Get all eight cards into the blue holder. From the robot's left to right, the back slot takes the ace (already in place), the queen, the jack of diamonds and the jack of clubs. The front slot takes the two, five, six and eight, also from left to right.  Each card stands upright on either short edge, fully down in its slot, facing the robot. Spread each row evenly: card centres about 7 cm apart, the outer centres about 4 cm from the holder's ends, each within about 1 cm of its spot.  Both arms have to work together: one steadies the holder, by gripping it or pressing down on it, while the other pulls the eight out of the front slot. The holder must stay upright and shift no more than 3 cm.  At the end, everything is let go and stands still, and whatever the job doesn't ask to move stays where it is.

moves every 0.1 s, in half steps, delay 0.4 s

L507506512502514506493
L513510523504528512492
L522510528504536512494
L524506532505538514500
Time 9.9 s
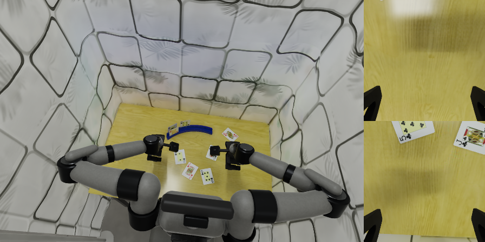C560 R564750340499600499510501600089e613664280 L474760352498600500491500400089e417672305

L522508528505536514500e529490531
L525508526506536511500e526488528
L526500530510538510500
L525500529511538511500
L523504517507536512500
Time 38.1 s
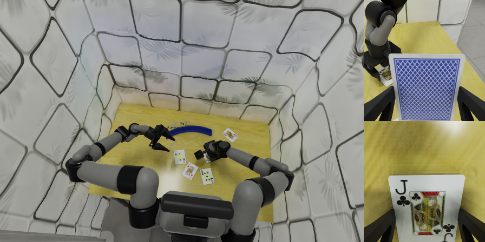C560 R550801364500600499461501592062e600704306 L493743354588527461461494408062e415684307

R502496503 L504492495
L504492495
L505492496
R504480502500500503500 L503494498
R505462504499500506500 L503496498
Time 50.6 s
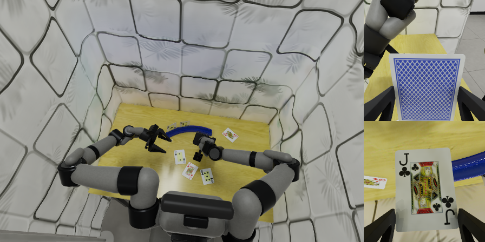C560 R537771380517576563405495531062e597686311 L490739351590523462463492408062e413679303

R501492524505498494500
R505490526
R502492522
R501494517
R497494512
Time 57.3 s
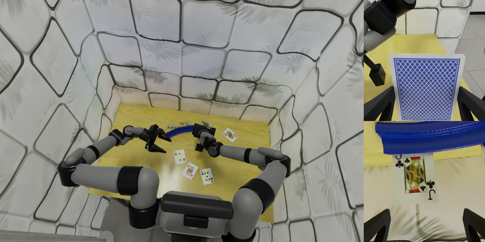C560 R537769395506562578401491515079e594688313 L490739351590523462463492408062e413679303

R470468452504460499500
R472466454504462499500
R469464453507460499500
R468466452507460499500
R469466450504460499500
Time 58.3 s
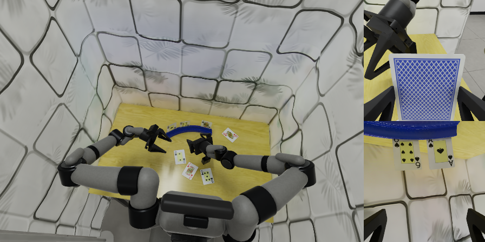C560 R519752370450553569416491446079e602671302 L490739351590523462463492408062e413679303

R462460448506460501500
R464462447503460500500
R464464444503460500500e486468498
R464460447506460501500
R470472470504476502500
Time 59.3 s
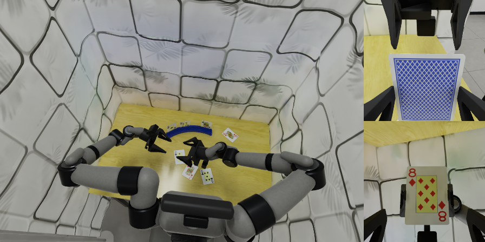C560 R502735346417546530462493408079e600659299 L490739351590523462463492408062e413679303

R492500506
R496502505
R501504504
R501504504
R501504504
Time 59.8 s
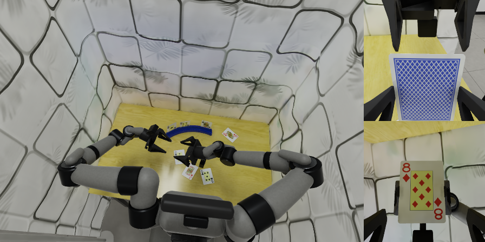C560 R500734347416545529464492407079e599659300 L490739351590523462463492408062e413679303

R501504504
hold
hold
hold
hold
hold
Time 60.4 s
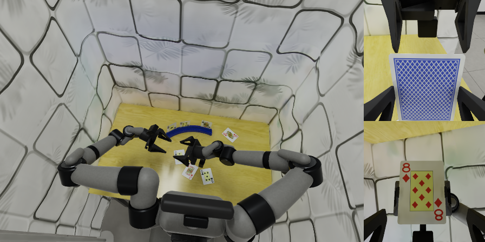C560 R500734347416546530463493407079e599659301 L490739351590523462463492408062e413679303

R487498510
R477496516500500503500
R472494516
R481502507
R484502505
R487500503
R487498503
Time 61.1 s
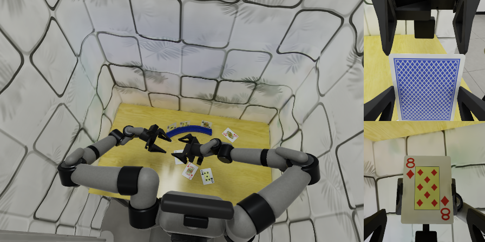C560 R496733350416545530463493407079e597660303 L490739351590523462463492408062e413679303

R493500501
R494502502
R494502502
R491500502
R490500500
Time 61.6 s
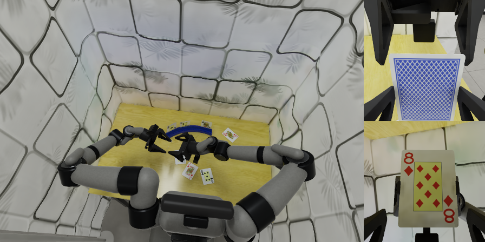C560 R493732351416545530463493407079e596661305 L490739351590523462463492408062e413679303

R493500501
R497502500
hold
hold
hold
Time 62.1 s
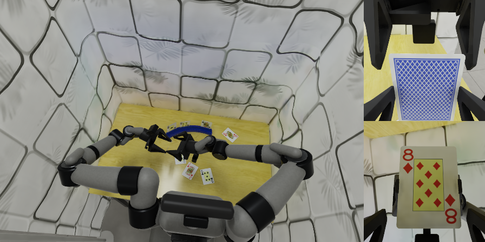C560 R491732352416545530463493407080e595661306 L490739351590523462463492408062e413679303

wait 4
R496500498
R493500498
R494500499
hold
R500500500500500500495
R500500500500500500495
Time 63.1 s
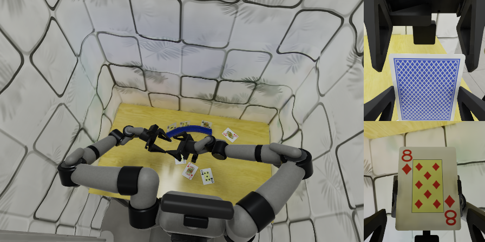C560 R491732352416546530463493407080e595661307 L490739351590523462463492408062e413679303

R500500500500500500495
R500500500500500500495
R500500500500500500495
R500500500500500500495
R500500500500500500495
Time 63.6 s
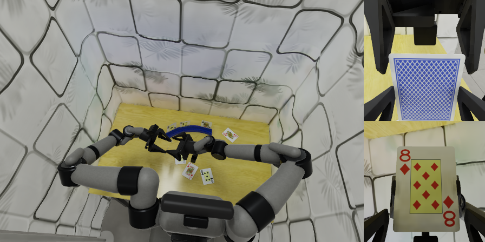C560 R490732352416545530463493407073e594661307 L490739351590523462463492408062e413679303

R500500500500500500495
R500500500500500500495
R500500500500500500495
R500500500500500500495
R499500498500500500495
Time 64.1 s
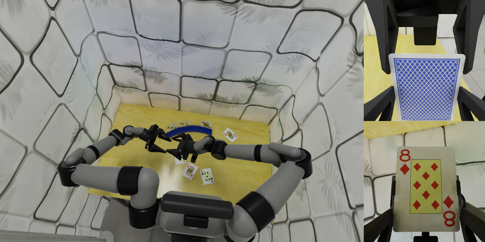C560 R490732352416545530463493407064e594661307 L490739351590523462463492408062e413679303

R499500498500500500495
R500500500500500500507
hold
hold
hold
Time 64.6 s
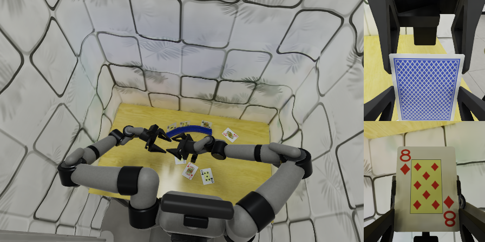C560 R491732352416545530463493407062e594661307 L490739351590523462463492408062e413679303

hold
R500500500500500500504
hold
hold
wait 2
L500500500500500500517
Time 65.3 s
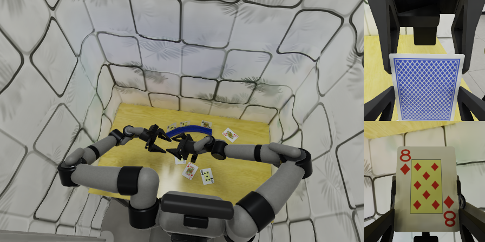C560 R491732352416545530463493407062e594661307 L490739351590523462463492408062e413679303

L500500500500500500517
L500500500500500500511
hold
hold
hold
L477494510
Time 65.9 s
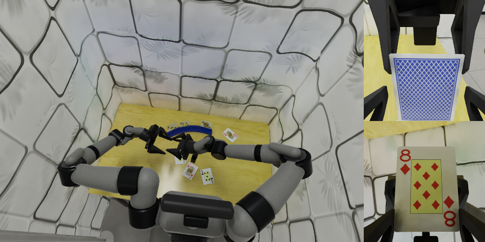C560 R491732352416545530463493407062e594661307 L490739351590523462463492408077e413679303

L453488521
R521504494 L451490518508500504500
R541510488500502500500 L464492505516500508500
R563514507496518495500 L486500485524506514500
R567510521494530492500 L503504478531508517500
R565508535495536491500 L511506471532512516500
R567512537497536490500 L509510473531514517500
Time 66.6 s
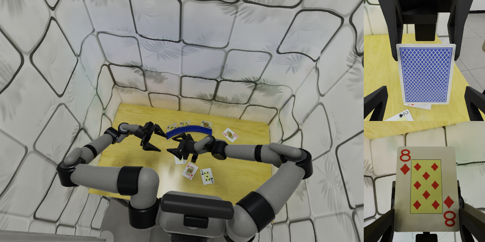C560 R496734352418547532460492409062e596661304 L483737353588528462461497408077e413677302

R564520534494536489500 L506512475526520518500
R563520535495536491500 L509512475524524514500
R558520536497536490500 L510516480520528510500
R557524534495536491500 L514518479516532508500
R550528532495536491500 L513520480514536505500
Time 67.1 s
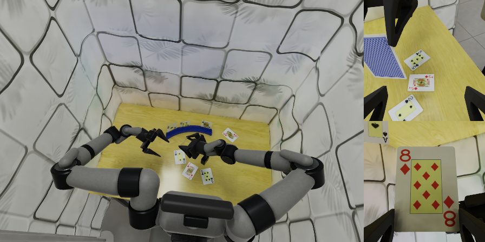C560 R510738359433554551436492424062e600659298 L486740347578548460449513415077e413673300

R551532534495536491500 L509518485511538501500
R546534533497536492500 L507522489507538499500
R543536535498536491500 L509526488504538499500
R531536537499536493500 L505518491502522499500
R528536539501536494500 L503506498502508499500
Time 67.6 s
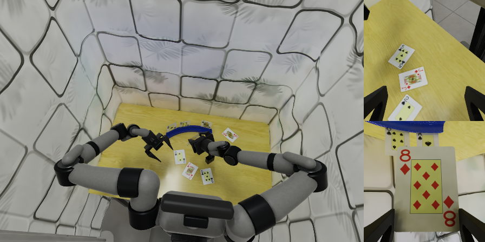C560 R525745369460562568413497451062e601660298 L488744342560560447424521438077e415676304

R525542536499536496500 L496502501
R523546533498534494500 L496502501
R517548535499536496500 L494504499
R513550536500536497500 L493502501
R507556535500536497500 L496502501
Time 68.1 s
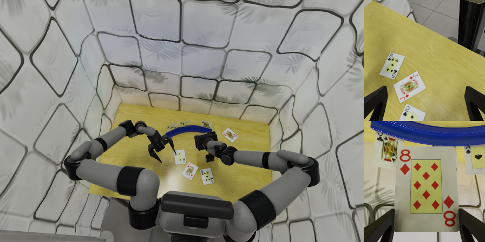C560 R533755377486565575402503479062e599667304 L490746340553560440417523449077e417681309

R504560535500536497500
R496536518500520500500
R493532513500516500500
R499532521502520499500
R496538521500522500500
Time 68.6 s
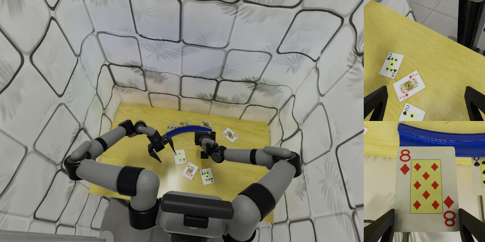C560 R538768387515564575401509512062e594680312 L489746340553560440417523449077e417681309

R493528511500514500500 Le506490505
R499512516501506502500 Le506488505
R503502520 L504496502
R508498524 L508492504
R501500517 L504498499
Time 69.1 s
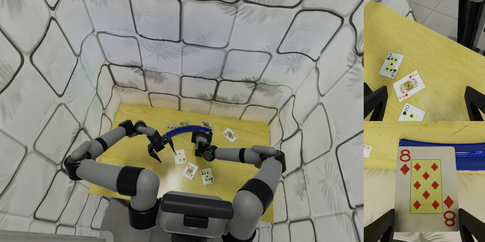C560 R538776391527565572404510526062e588689317 L488747340552560440417522449077e417681309

R499502511
R497502510
R496506505
R497508502
R496510501
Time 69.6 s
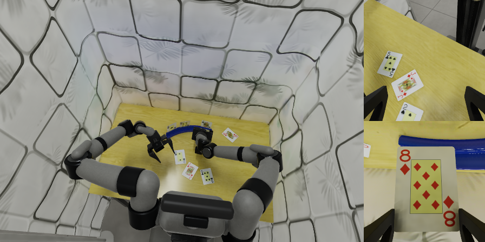C560 R539776395528564572405510528062e587691318 L489747340552561440417522450077e417680309

R497508502
R496504501
R496500501 Le505492504
R497500502 Le505492504
R495500504 L501496504
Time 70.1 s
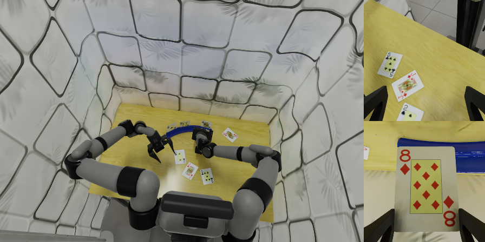C560 R540778395528565571405510529062e586692319 L489747340552560440417522450077e417679309

R494498502 L502496503
R498498501
R498500501
hold
hold
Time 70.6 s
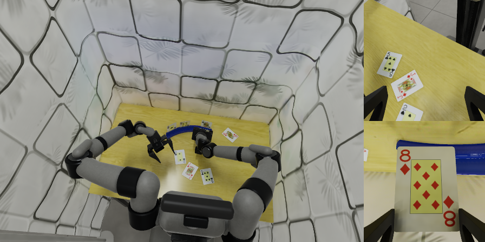C560 R539778395528565571405510528062e586692319 L489747340552560440417522449077e418679310

hold
hold
hold
hold
R505500514
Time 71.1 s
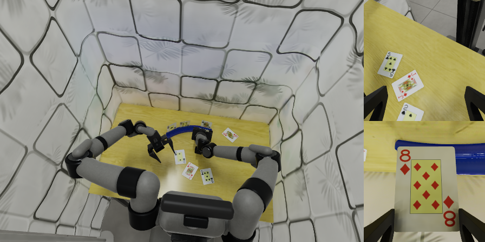C560 R539778396527565571404510528062e586692319 L489747340552560440416522450077e418678310

R509500528
R513500536
R509502534
R504506522
R503506513
R498512504
R500518500
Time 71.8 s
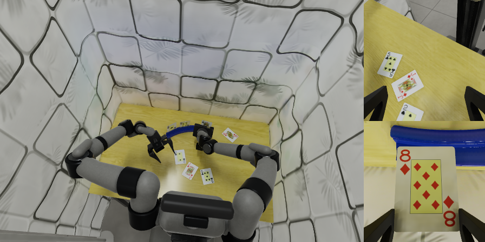C560 R542777403527563572404509528062e585693320 L489747340552560440417522450077e418678310

R498520497
R498518497
R498512501
R501510504
R502506503500498503500
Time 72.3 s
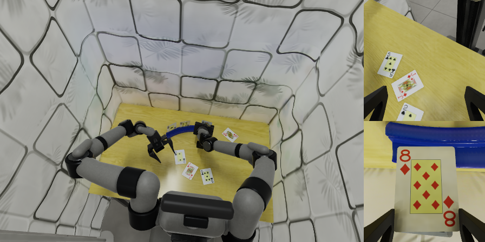C560 R542780404527564572405509528062e583694320 L489747340552560440417522450077e418678310

R504504502502498506500
R507506499503500508500
R513508497502502509500
R513506500502502509500
R513506500502502509500
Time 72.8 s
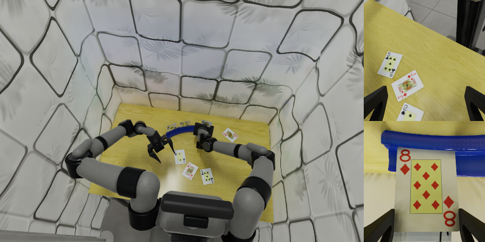C560 R541782405525564573404507526062e583696320 L489747340552560440417522450077e418678310

R509504498
R506502498
R505502496
R505502496
R503502498
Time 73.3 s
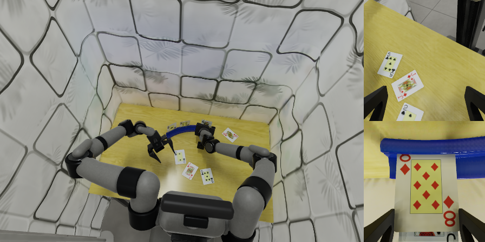C560 R543784405521564574404500527062e585697319 L489747340552560440417522450077e418678310

hold
hold
hold
R502500499500500500514
R502502499500500500505
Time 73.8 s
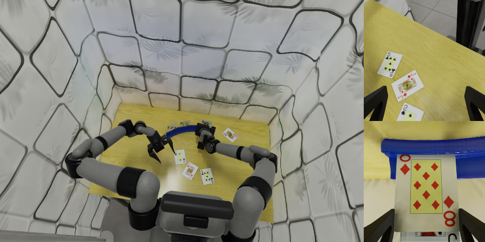C560 R544784405521564574404500527062e585698319 L489747340552560440417522450077e418678310

hold
hold
hold
hold
hold
R498492494
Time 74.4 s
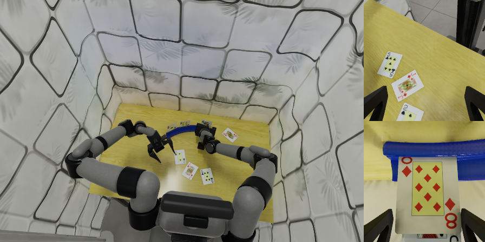C560 R544784405521565573404500527067e586697319 L489747340552560440417522450077e418678310

R495484486
R492472473
R497464464
R483466462502490499514
R470474465502480499514
R454482470502472499508
R442484477501466502500
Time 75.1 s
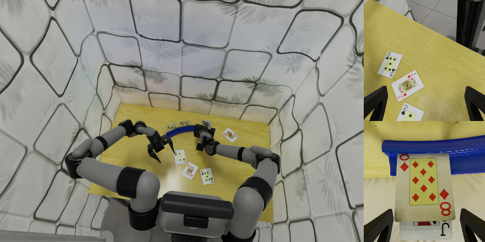C560 R540779399518565574403499525069e588694317 L489747340552560440417522450077e418678310

R433490479500464500500
R434494480502466499500
R452498487502476499500
R454498490499480498500
R455498491499482498500
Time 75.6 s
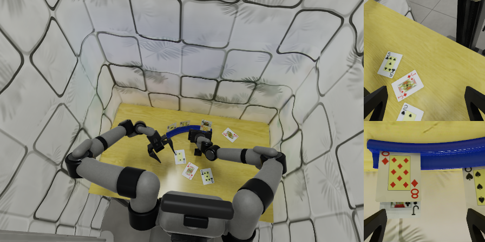C560 R530775392502564577400498504079e589690317 L489747340552560440417522450077e418678310

R455498491500482497500
R464500493500484497500
R474502495499486498500
R483500498499490498500
R488502504
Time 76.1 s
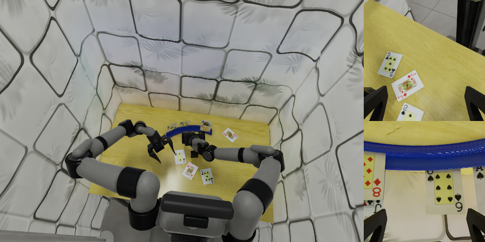C560 R518775389490564576401499488079e587689318 L489747340552560440417522450077e418678310

R493502511
R495504509
R493502511
R492504509
R492506506
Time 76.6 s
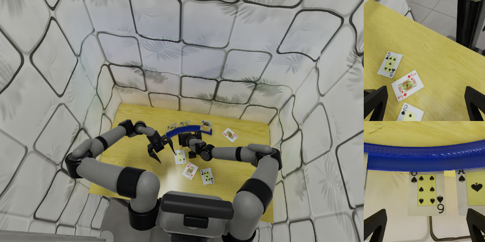C560 R515776390486564575402500482079e585689319 L489747340552560440417522450077e418678310

R492506503
R494504499
R493502498
R495502496
R495504496
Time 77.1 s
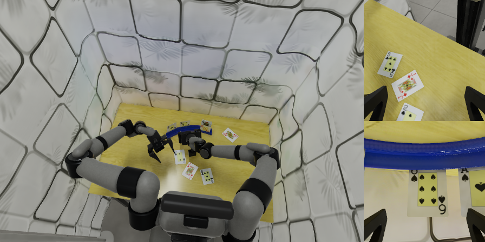C560 R514776392486564576402500482079e584690320 L489747340552560440417522450077e418678310

R496502498
R496502498
hold
hold
hold
hold
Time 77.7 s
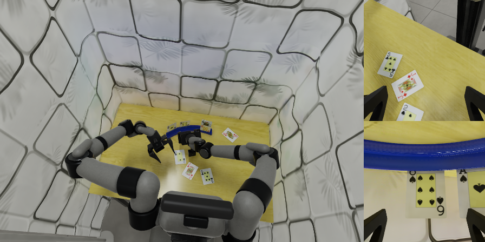C560 R514776392485564575402500481079e583690320 L489747340552560440417522450077e418678310

R497502525501498502500
R492504549
R495502536
R488504524501496502500
R490508526
R496506531500498500500
R494498525
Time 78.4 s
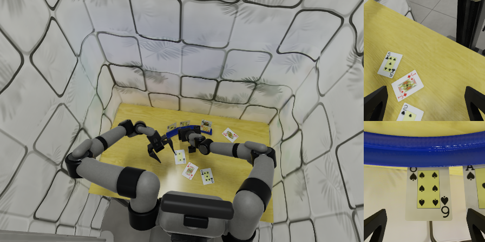C560 R513776400484563576402500480079e581692322 L489747340552560440417522450077e418678310

R491502517
R493504513
R494502512
R496500508
R496500505
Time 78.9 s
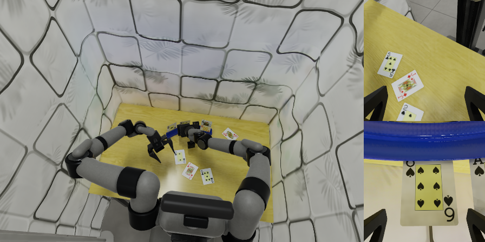C560 R512777405483563576402499478079e578693323 L489747340552560440417522450077e418678310

R498502507
R497502510
R496500511
R493500508
R495500504
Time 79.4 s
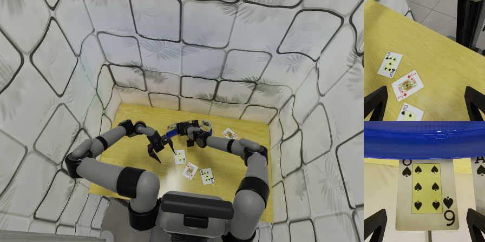C560 R511778408483563575402499478079e576694324 L489747340552560440417522450077e418678310

hold
R500500500500498500476
R500500500500498500476
R504500502500500500488
R503500500500500500494
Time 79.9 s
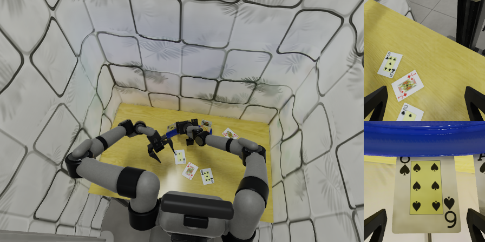C560 R510778409482563575402499478074e574695325 L489747340552560440417522450077e418678310

R501500502500500500494
R501500502500500500494
R501500502500500500504
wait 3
R500490500
R500480500
R503474500
R504468502
R505470504 L520522497511510501500
R505472504 L541544494524522502500
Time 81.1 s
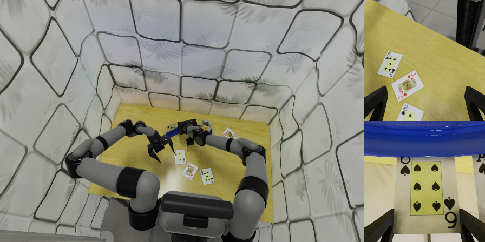C560 R510777409481563575403499477062e575694325 L489747340552560440417522450077e418679310

R508482504 L535530493517518499500
R509484495 L538526493517518499500
R510482487 L536540497525522503500
R514482466 L548546493528526504500
R521490448 L551544494528526504500
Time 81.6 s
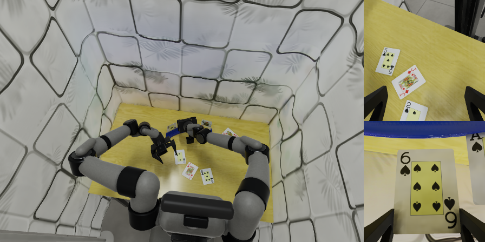C560 R510771409480563575403498476062e577690324 L494752339546567442412526461077e420681313

R549498455 L540536499526522505500
R574494475 L534528499521520504500
R585490489 L530526500520518503500
R583492486 L527528499520516503500
R572492479500502497500 L527526499520516503500
